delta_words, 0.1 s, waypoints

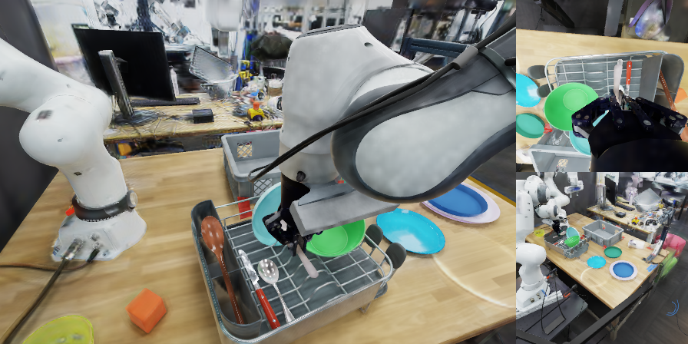R 78 364 301, 1 100 -1, -94 1 -34, 13. Camera 545, 1 56 83, 100 -2 0

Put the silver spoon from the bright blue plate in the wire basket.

R right 2 down 45 near 5 tipleft 1 close 13
